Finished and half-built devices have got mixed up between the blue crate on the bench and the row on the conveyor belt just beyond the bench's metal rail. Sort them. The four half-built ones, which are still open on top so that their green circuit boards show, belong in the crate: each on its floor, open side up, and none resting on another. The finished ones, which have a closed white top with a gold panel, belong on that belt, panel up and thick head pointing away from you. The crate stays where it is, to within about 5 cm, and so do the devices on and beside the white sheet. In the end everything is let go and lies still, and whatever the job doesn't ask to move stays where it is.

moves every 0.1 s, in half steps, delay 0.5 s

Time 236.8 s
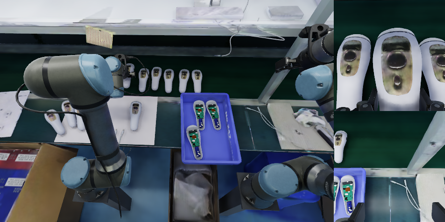C556 R620638387501590544600501497087 L436719461503582557600500495055

L503526512
L501526512
L501526512
L501526512
L501526512
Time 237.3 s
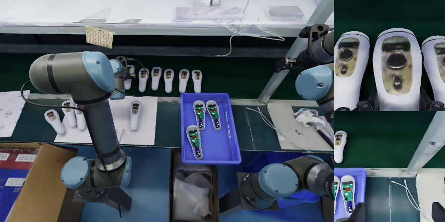C556 R620638387501590544600501497087 L436725463502582558600500496055

L501526512
L501524510
L500522506
L500514504
L500508502
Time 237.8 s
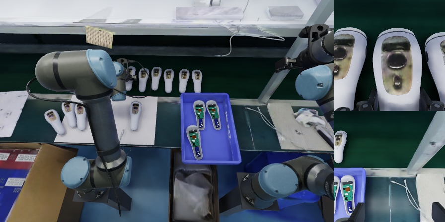C556 R620638387501590544600501497087 L437731465502582558600500496055

L500504502500500500516
L500502500500500500516
L500496500500500500516
L500488498500500500513
L501462490
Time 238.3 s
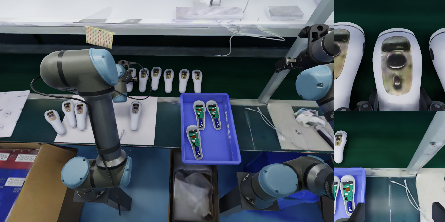C556 R620638387501590544600501497087 L437735466502582558600500496055

L501440480
L473420481
L447414487502502500500
L452442496
L480474497
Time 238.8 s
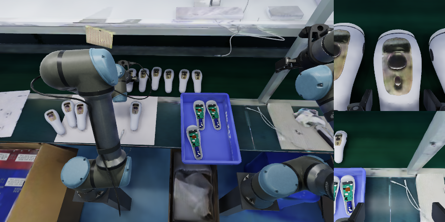C556 R620638387501590544600501497087 L437733466502582558600500496071

hold
hold
L478502505
L425504518504502500500
L355504530508504498500
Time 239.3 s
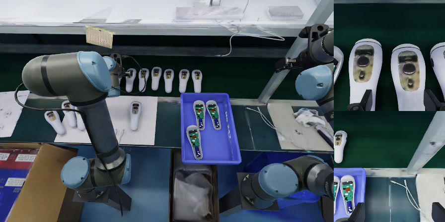C556 R620638387501590544600501497087 L430719464503581558600500495071

L311502530512506497500
L313500518510506499500
L362498509508504502500
L430498504
L482500503
hold
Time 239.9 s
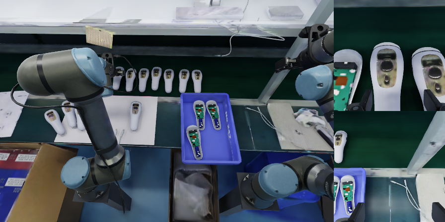C556 R620638387501590544600501497087 L409720467505579561600499493071

hold
hold
hold
L500512500500500500494
L500522500500500500494
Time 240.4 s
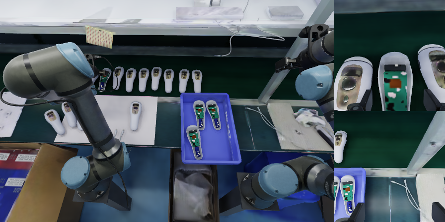C556 R620638387501590544600501497087 L392719469506577564600500491071

L500532498500500500494
L500534498
L500534498
L500534498
L500534498
L500534498
L500532498
L500532498
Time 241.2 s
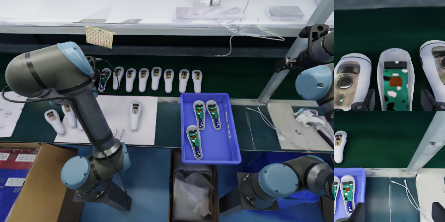C556 R620638387501590544600501497087 L392725469506576564600500491064

L500530498
L500526498
L500516498
L500510498
L500504498500500500460
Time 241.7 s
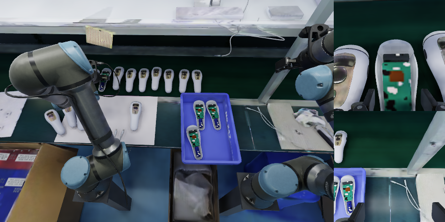C556 R620638387501590544600501497087 L392732469506576564600500491064

L500502498500500500460
L500496498500500500460
L500490498500500500460
L500464498500500500460
L500436500500500500460
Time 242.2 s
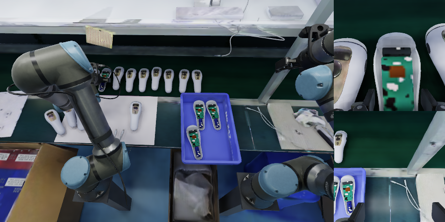C556 R620638387501590544600501497087 L392735469506576564600500491064

L507408488
L513396475
L527400449
L538410430
L548422415
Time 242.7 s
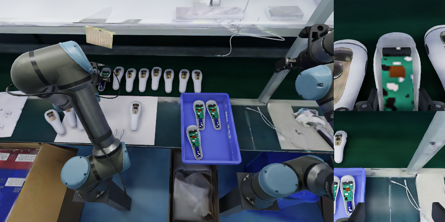C556 R620638387501590544600501497087 L392731468506577564600500491056

L548424415
L548428413
L547430411
L531454442
L513478475
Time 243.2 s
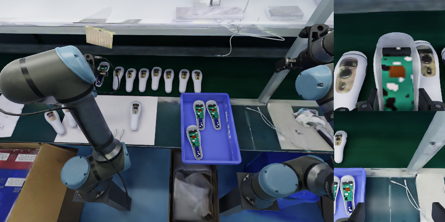C556 R620638387501590544600501497087 L398710457506577564600500491056

hold
hold
L506500502
L520502505498498498490
L546504508496498496490
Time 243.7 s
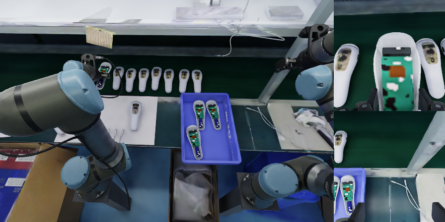C556 R620638387501590544600501497087 L406698442506577564600500491056

L573508508492498494490
L596512507488498495490
L618514504486498495490
L640512499484498495490
L660514490484496495490
L675512479484496497490
L687512466484494501490
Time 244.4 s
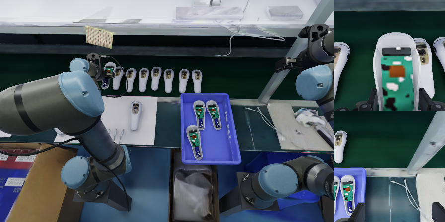C556 R620638387501590544600501497087 L418700443507579561600497492056

L696508450486496503490
L703506433488494505490
L706502415492496506490
L707498401496494508490
L702494383501496510490
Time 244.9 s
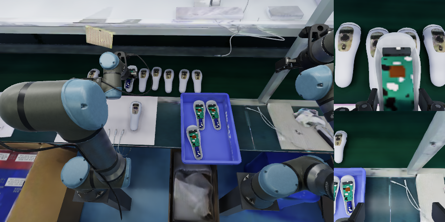C556 R620638387501590544600501497087 L453703440508586550600493496056

L693490368505496510490
L683484356506498508490
L670480347510498505490
L656478342514500505490
L640478337516502503490
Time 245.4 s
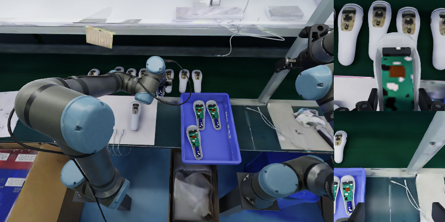C556 R620638387501590544600501497087 L499703421501589545600499501056

L622476341518502501490
L602476349518502497490
L585476359516502497490
L568478374514504495490
L555480397512504495490
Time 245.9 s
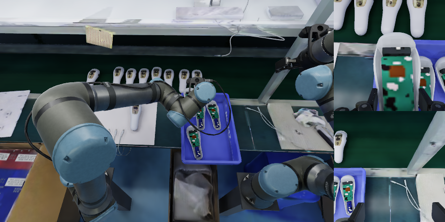C556 R620638387501590544600501497087 L537699387496585553600504501056

L538486424510502495490
L522490453506502498490
L509496480
L502498494
hold
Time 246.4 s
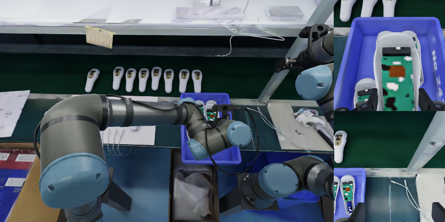C556 R620638387501590544600501497087 L555694356500578563600501499056

hold
hold
L500512500
L500522500
L500534500
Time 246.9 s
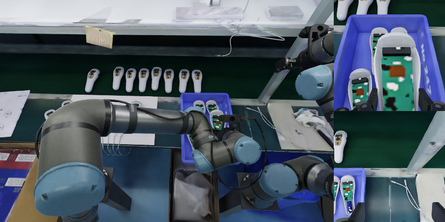C556 R620638387501590544600501497087 L558693350501576565600500498056

L500534500
L500536500
L500534500
L498534500
L498534502
L498534502500502500490
L500534502
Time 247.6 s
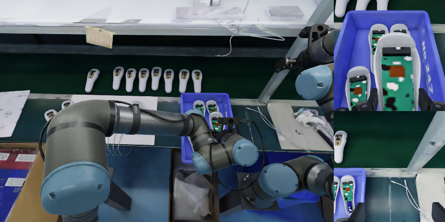C556 R620638387501590544600501497087 L558699351501576565600500498056

L500534500
L500536500
L498536500
L498536500
L500534500
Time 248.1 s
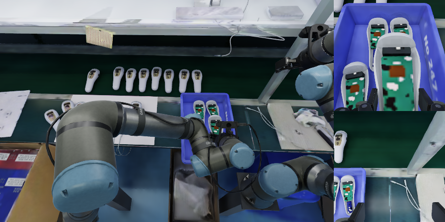C556 R620638387501590544600501497087 L558706351502576565600500497056

L500534500
L500534500
L498536500
L498536500
L498536500
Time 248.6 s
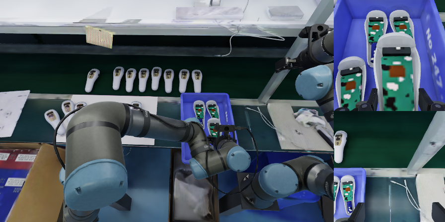C556 R620638387501590544600501497087 L558713351502576565600500497056

L500534500
L500534500
L500534500
L498536500
L498536500
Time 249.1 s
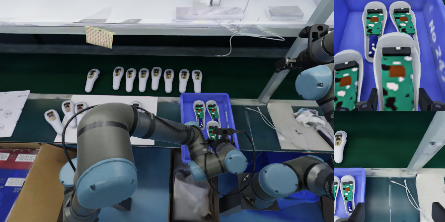C556 R620638387501590544600501497087 L558721351502576565600500497056

L498536500
L500530500
L500526500
L498516500
L498512500
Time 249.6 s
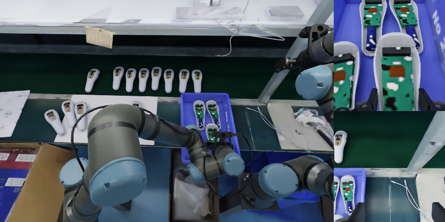C556 R620638387501590544600501497087 L558728351502576565600500497056

L498506500500502502516
L500504500500502502516
L500496500500502500516
L500490500500500500514
L500462500
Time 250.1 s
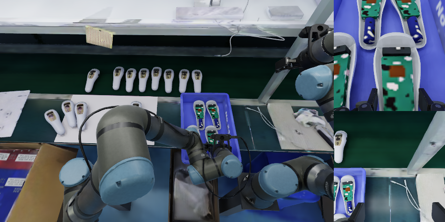C556 R620638387501590544600501497087 L558733351502576565600500497056

L500438500
L498398500
L496380500
L470372496500500498515
L447382491500500498515
